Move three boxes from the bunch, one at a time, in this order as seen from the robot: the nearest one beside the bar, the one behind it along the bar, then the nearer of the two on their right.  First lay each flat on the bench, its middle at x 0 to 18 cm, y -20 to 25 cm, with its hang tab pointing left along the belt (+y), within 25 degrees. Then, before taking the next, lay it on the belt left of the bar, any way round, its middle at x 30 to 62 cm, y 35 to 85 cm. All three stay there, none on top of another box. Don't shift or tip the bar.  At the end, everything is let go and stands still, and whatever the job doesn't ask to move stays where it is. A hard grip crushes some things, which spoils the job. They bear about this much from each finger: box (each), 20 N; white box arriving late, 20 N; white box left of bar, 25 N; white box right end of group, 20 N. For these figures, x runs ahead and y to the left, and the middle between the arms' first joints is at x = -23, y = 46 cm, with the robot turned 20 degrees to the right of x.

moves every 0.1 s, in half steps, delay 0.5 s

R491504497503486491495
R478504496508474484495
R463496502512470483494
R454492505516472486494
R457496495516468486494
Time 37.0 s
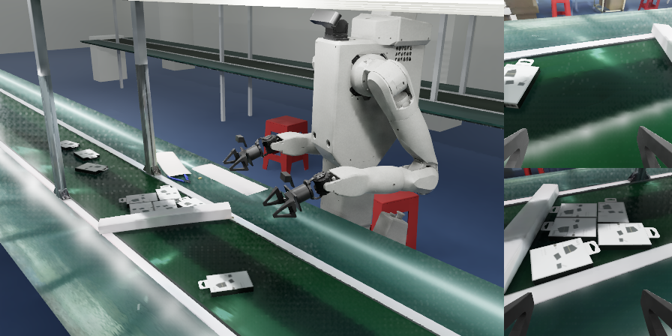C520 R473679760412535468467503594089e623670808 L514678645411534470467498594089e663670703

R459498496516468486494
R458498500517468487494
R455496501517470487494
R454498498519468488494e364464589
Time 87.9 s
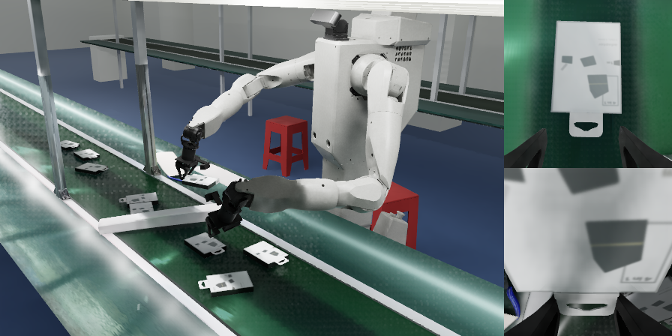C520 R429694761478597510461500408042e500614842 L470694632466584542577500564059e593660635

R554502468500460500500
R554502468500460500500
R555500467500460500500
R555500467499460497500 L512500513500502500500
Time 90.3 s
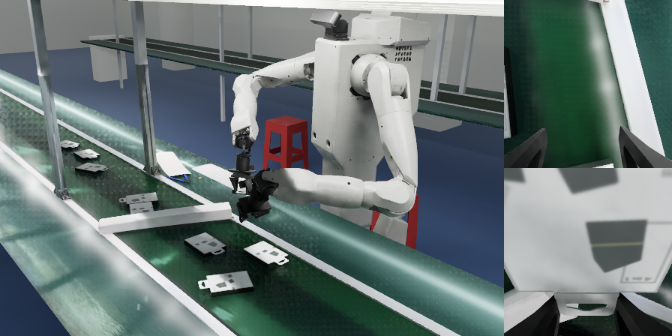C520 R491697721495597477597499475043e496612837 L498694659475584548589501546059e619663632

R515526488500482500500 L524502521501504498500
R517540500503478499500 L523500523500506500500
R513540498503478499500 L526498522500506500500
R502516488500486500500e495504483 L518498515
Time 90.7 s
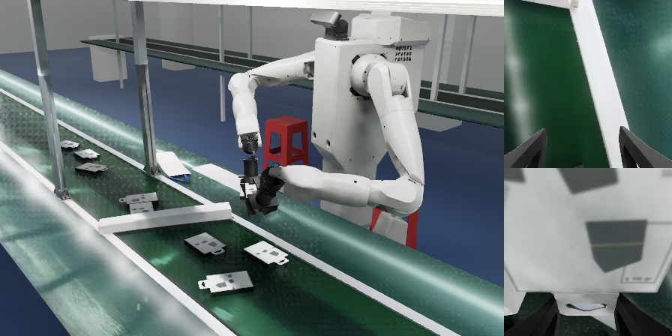C520 R502701713503597476600499508043e491610829 L506693667478584549592501540059e625662631

R497510490497490501500 L518502515501504498500
R502518501500492500500 L516500514
R505522504503494499500 L516500514
R508520503501494498500 L516502514500504500500
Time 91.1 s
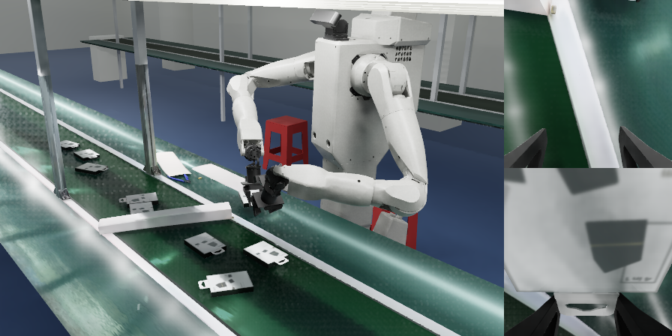C520 R505708713507597478597498523043e490611824 L510693671479584550593501537059e628662631

R508518501501494498500 L514502514e509494493
R508520503501494498500 L513500511e510494491
R506518502 L512498507
R506512502501496498528 L509498505
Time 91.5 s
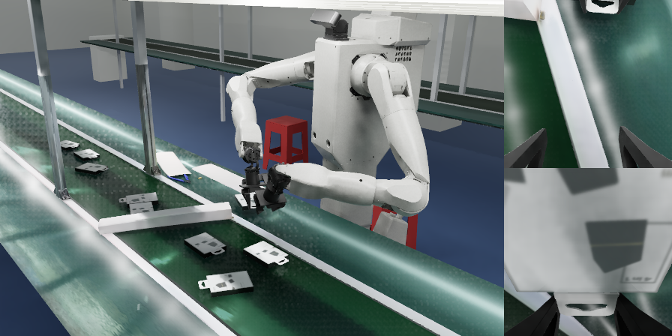C520 R503709711507597477596500528043e490611822 L513693673480584551593500536059e630661631

R506506502501498498528 L503498503
R504504501501500498517
R506506502
R506506502
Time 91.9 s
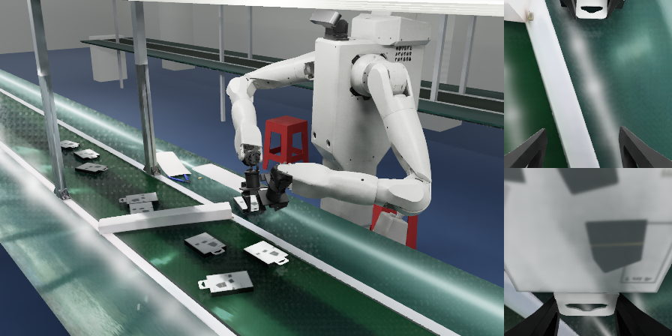C520 R504712711508597477595500532043e490613822 L515694675481585550594501534059e632661630

R504504501
hold
hold
hold
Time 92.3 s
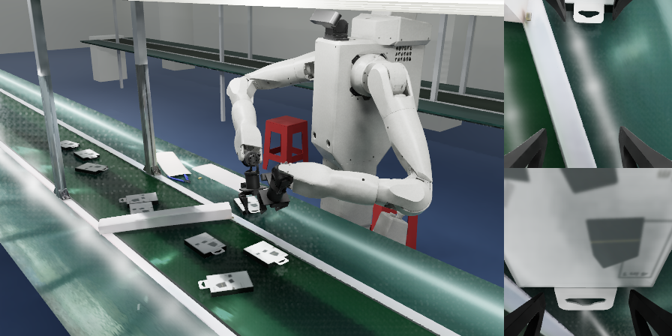C520 R504712711508597477594500533069e490613822 L516694676481585550594501534059e632661630

R502488501 L496500516
R500474500 L491500531500502500500
R500448500 L484498545
R494426500 L478494549
R470428506499518502500e497466526 L475492546
R450444516501534503500e509486539 L477494545
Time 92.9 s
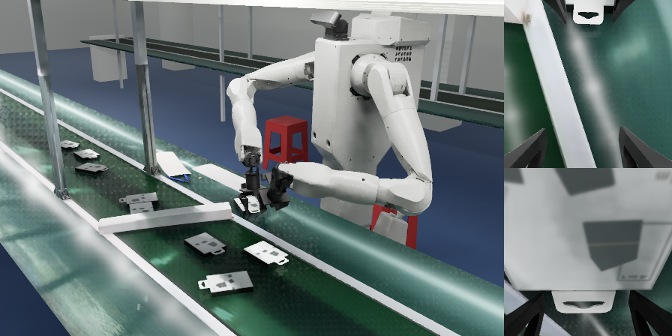C520 R504712711508597477594499533069e490613822 L516694676481584550594500534059e631661631

R437464526501540503500 L479496548
R442482532502542501500 L477496547
R444496537503540499500 L477496547
R434492529502538501500 L477496547
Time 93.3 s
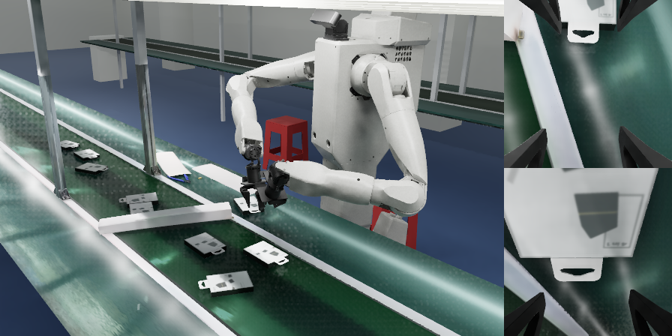C520 R505701710509597476596498529069e490610825 L514694685483584551594499534059e628664634

R425486524499542502500 L477496547
R430494530500542500500 L477498545499502502500
R436498530500540500500 L477502545
R441504534503540499500 L476506544e476520544
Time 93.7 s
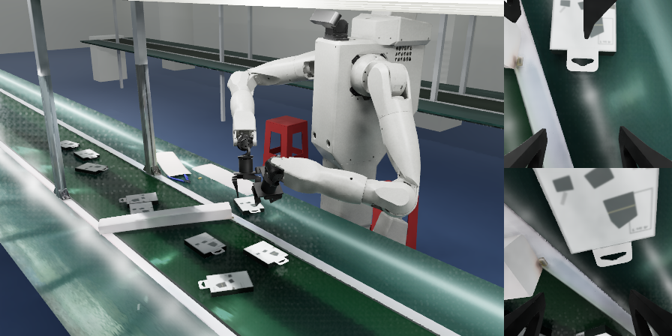C520 R494696715502597476600498501069e491607831 L510693695483584551594499533059e622666638

R446504532503538499500 L479514539e483520547
R451502523500532500500 L486516538
R462500518500524500500 L490516528
R478500513501514498500e497488503 L494512511
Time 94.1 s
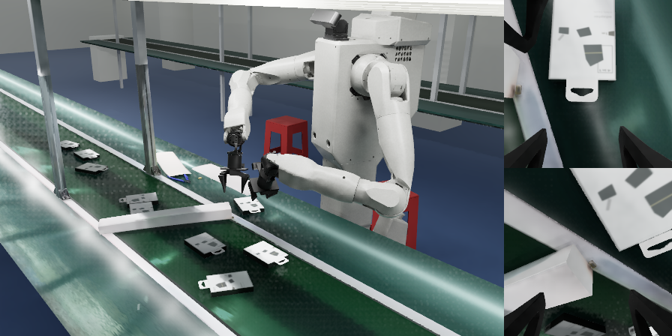C520 R480693718494597475597500475069e493608834 L507693704483584552595500532059e618668642

R481498510500512500500e495486502 L495518502
R475494510499512502500 L498524499e508510524
R470488506499512502500 L498524499e509510527
R475492510502512501500 L504522508
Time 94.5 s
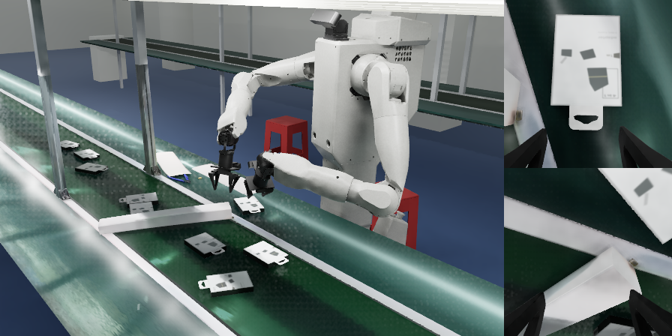C520 R469693723488597479587500451069e495610837 L504695712482584552595500532059e614671649

R480496510501510503500 L501518503
R481496506499510502500 L499518497
R483496507500510500500 L499518497
R482496508500508500500 L499516497
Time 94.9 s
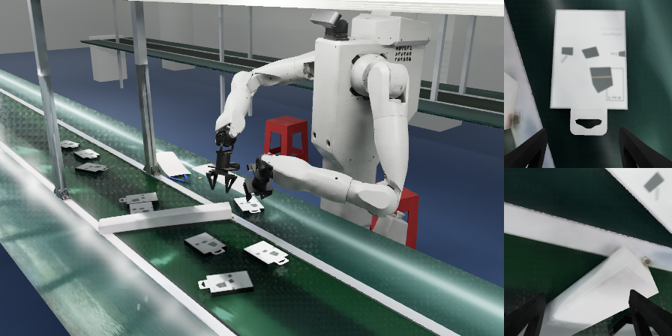C520 R467694724488597480583499445069e495609837 L503698712482584551595501532059e614672651

R489498507 L500510500
R494498504 L500506500e502504511
R497498503
R497498503
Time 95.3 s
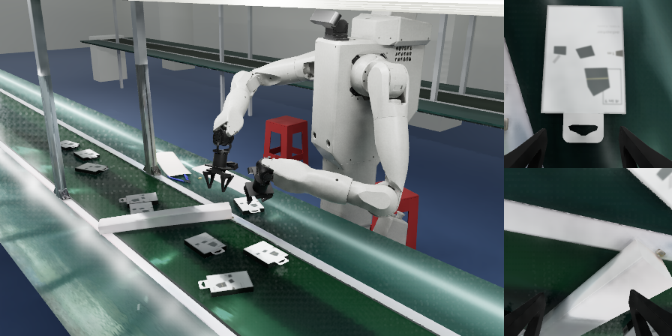C520 R462693725486597481579500438069e495609837 L503702712483584551595500532059e615673654

R495498502
hold
hold
hold
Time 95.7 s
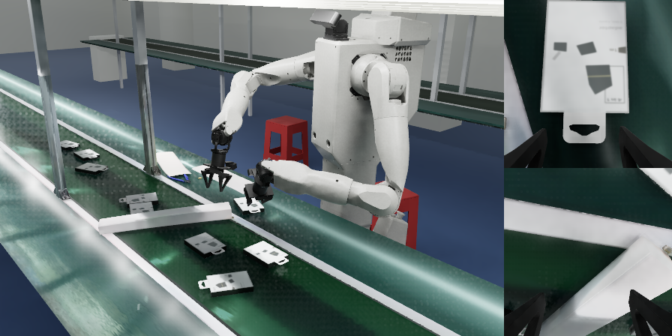C520 R462693726486597481578500437069e495609837 L503703712482584551595501532059e616673655

hold
hold
L500520500
L499538502500502500500
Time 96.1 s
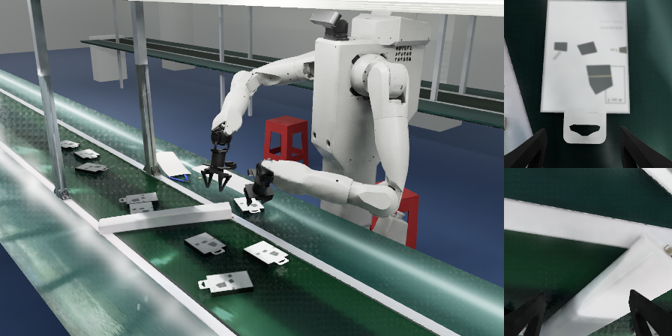C520 R461693726486597482578500437069e495609837 L503703712482584551595501532059e616674655

L501542503
L502532501
L501522503503500499495
L499520502502500501495
L499514502500500500494
L501504503500500500494
L499498502500500500494
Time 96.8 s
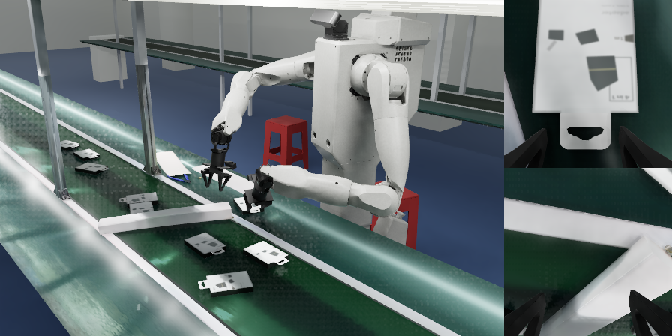C520 R461693726486597482578500437069e495609837 L503710712483584551595500531059e617674657

L499498502500500500494
L497498501502500501494
L497498501502500501494
L499498502500500500494
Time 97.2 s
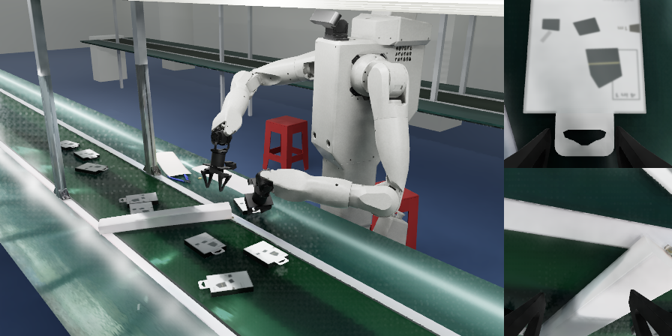C520 R461693726486597482578500437069e495609837 L503713712483584551595500531049e617675658

L499498502500500500495
L500498500500500500495
L500476500500500500507
L500452500
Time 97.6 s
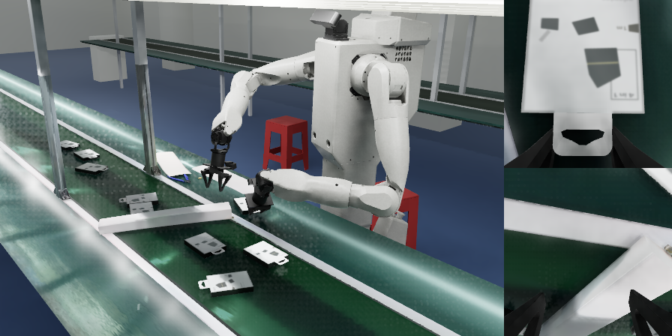C520 R461693726486597482578500437069e495609837 L503713712483584551595500531044e617675658

L500414500
L497386497
L493422495
L493472495
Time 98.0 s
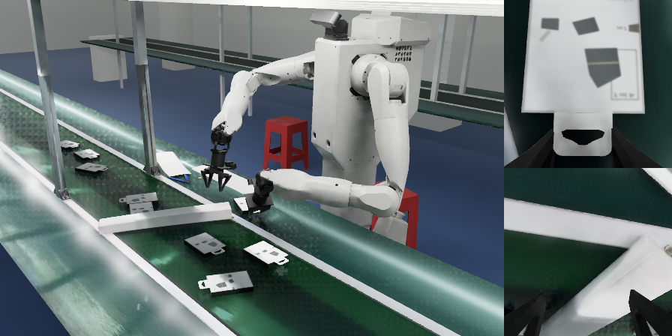C520 R461693726486597482578500437069e495609837 L504713712483584551595500531043e617674657

L498502493
L503506497
L503502497
hold
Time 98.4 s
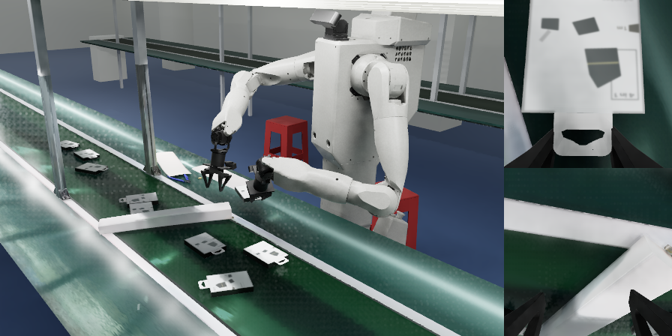C520 R461693726486597482578500437069e495609837 L504694714484584552595500530043e615673654

hold
hold
hold
hold
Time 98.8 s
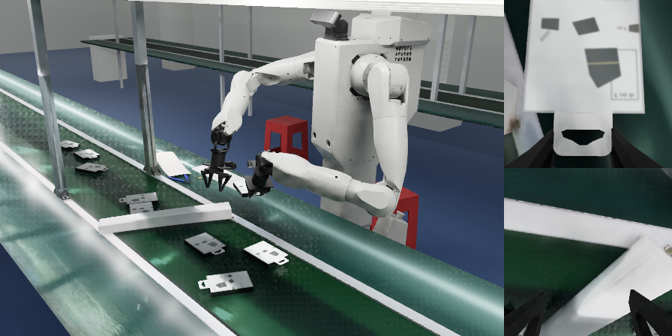C520 R461693726486597482578500437069e495609837 L503694713483584552595500531043e613673653

R491496512 L497500480500496500500
R481492523 L492500457500490500500
R470486536 L491502437500488500500
R464484540 L489502430500488500500
R464482540 L492502433500490500500
R465484538 L491502435500490500500
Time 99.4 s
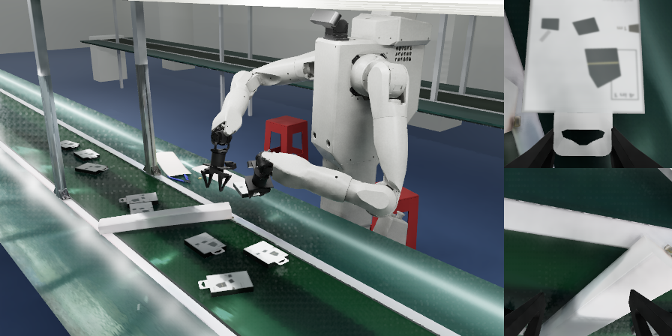C520 R461693726486597481578499437069e495608838 L503694712483584552595500531043e614673652

R467484539 L492500433503490499500
R466484541 L490502433502490501500
R466484541 L490502433500490500500
R464486540 L493504436501490498500
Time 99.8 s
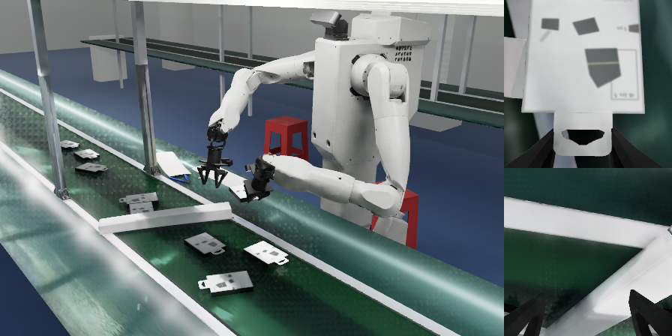C520 R456690733486597481578499437069e497606842 L501694699478584549592501539043e616672649

R465484538 L491502435500490500500
R467484539 L490504433500488500500
R480490525 L491508435500490500500
R490494511 L491510435502490501500
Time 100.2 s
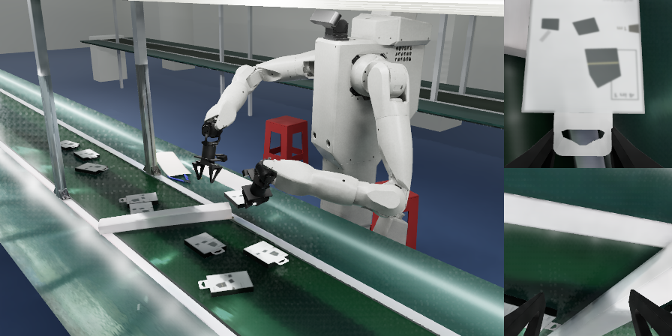C520 R449688740486597481578499437069e498603846 L499695685475584548589501546043e618670646

L491514435502490501500
R503502499 L490518435501488498500
R503502499 L492528440501488498500
R503502499 L492532446500490500500
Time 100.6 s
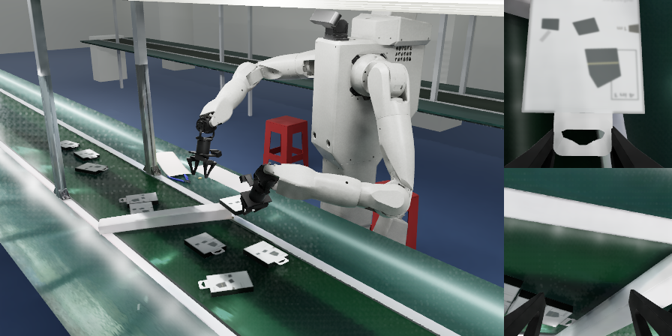C520 R443685747485597481577499436069e499600849 L497695672471584546585501552043e619669643

R503502497 L494520468
L497526484502496501500
L497530490502494501500
L497530490502494501500
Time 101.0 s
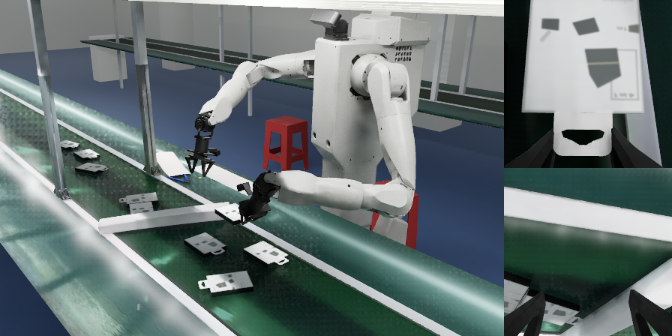C520 R443685748485597481577500436069e499600850 L495699659468584543581500559043e619668642

L499526496
L499520497
L496516499
L497514501
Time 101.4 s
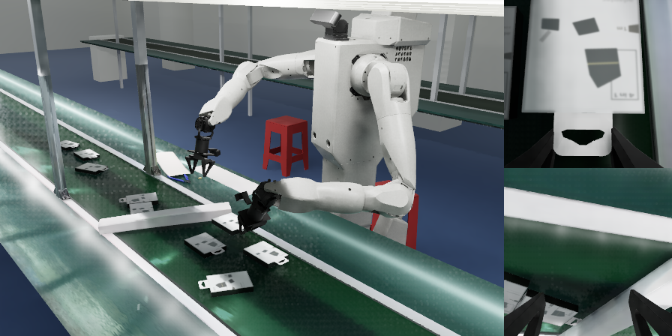C520 R443685747485597481577500436069e499600850 L494704653466585541579501562043e620668642

L497512503
L499512504
L499514504
L499510504
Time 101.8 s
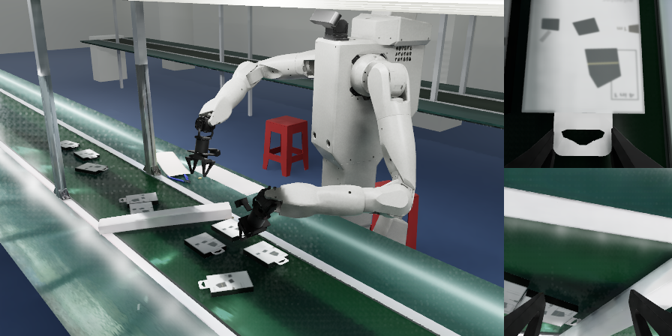C520 R443685747485597481577500436069e499600850 L494710651466585541578501563043e620669643

L499504502502498501528
L497500503502498501528
L499500504502500501517
hold
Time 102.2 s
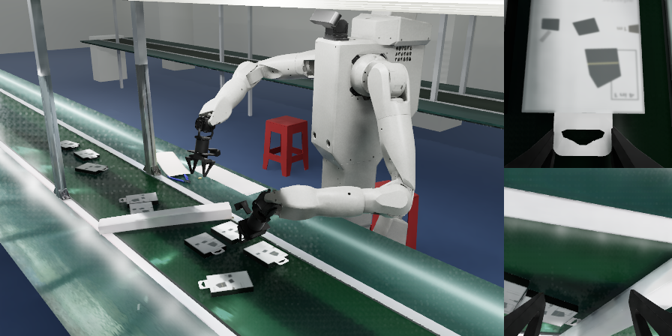C520 R443685748485597481577500436069e499600850 L494712651466584541578501563043e620669644

hold
hold
hold
L500486500
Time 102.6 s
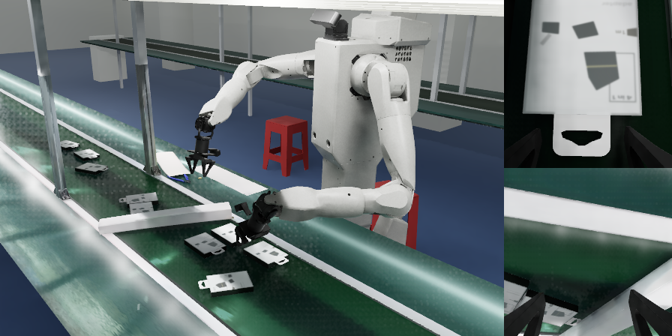C520 R443685748485597481577500436069e499600850 L494713652466584541577501563070e620670645

L500474500
L499450497
L499430497
L515406488
L528390480
L523428483
L510478489
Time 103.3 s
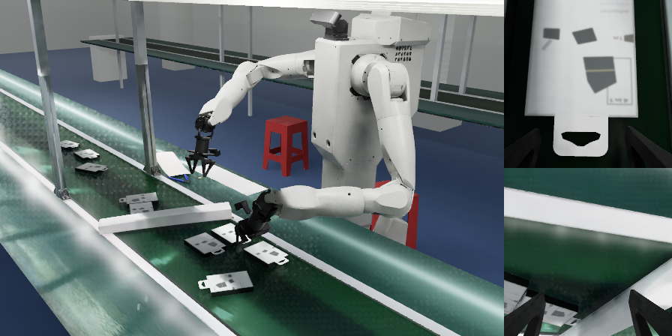C520 R443685747485597481577500436069e499600850 L494710653466584542577499563070e620669643

L504508501
L503510510
L503504503
hold
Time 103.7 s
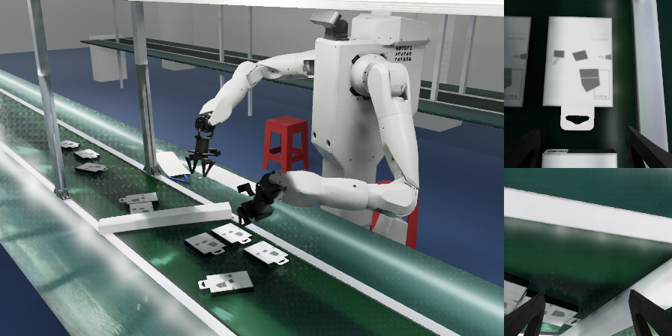C520 R443685747485597481577500436069e499600850 L497689649463583541577502564070e622667639

hold
hold
hold
hold
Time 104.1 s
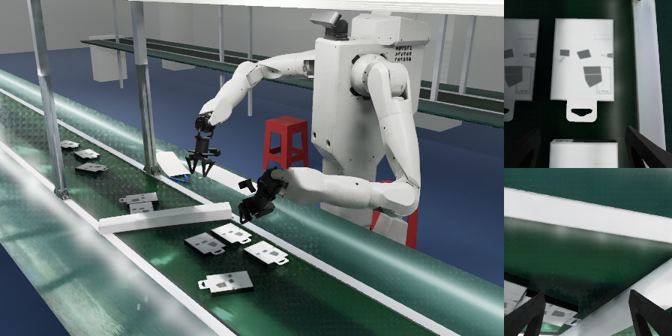C520 R443685747485597481577500436069e499600850 L497690649464584542577501564070e623666637

hold
hold
hold
hold
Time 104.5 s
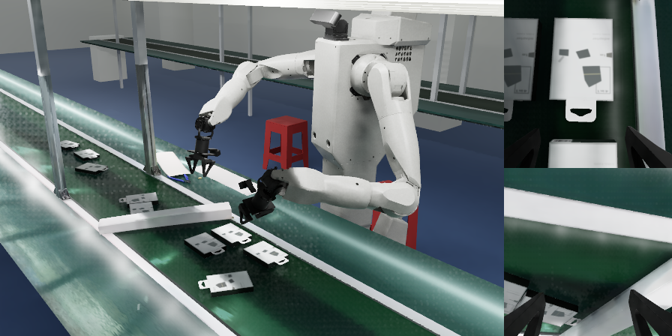C520 R443685747485597481577500436069e499600850 L498690649464584542577501564070e623666637

hold
hold
hold
hold
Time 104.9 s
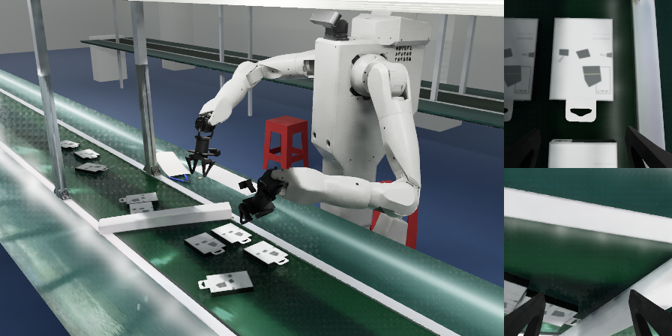C520 R443685747485597481577500436069e499600850 L498690649464584542577501564070e623666637

hold
hold
hold
hold
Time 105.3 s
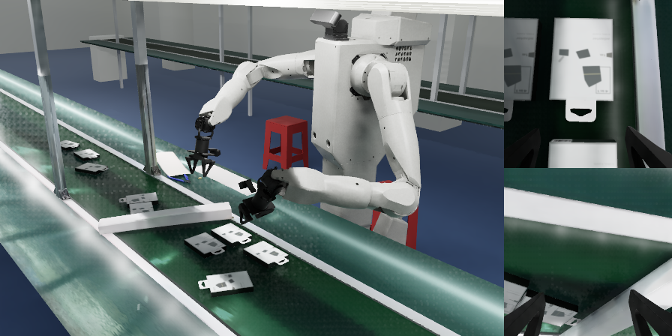C520 R443685747485597481577500436069e499600850 L498690649464584542577501564070e623666637

done
